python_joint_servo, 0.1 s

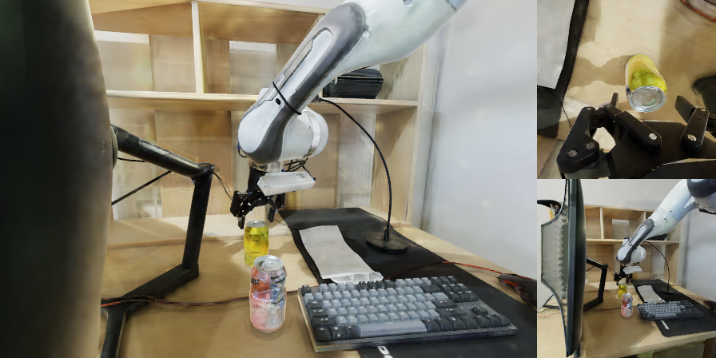R joints 16 44 9 -88 -10 148 4, 710 314 117, 25 11 -96, -41 91 0, 88. Camera 129 380 339, 97 -17 -16, -17 -99 0
arm.servo_j([0.286, 0.770, 0.154, -1.539, -0.182, 2.579, 0.077])
arm.gripper.move(0.088)

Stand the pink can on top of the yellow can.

arm.servo_j([0.267, 0.525, 0.187, -1.840, -0.173, 2.621, 0.080])
